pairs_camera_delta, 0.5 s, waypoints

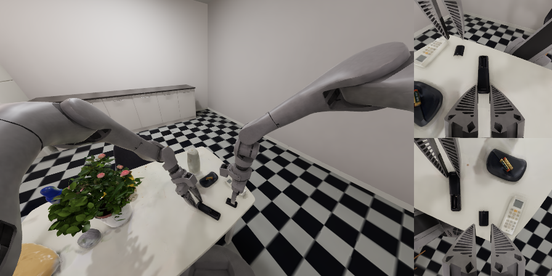R 150 323 629, 0 85 53, 48 -47 74, 44. L -50 367 648, 48 85 24, -47 47 -74, 34. Base. Camera 678, 0 -84 -54

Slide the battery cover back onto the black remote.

R: position x=+0 y=+42 z=+30 rotation rx=+0.3 ry=-0.3 rz=-0.1 grip=+1 | L: position x=+0 y=+0 z=+0 rotation rx=+0.0 ry=+0.1 rz=+0.1 grip=-10 | base forward=+0 left=+0 turn_left=+0.0
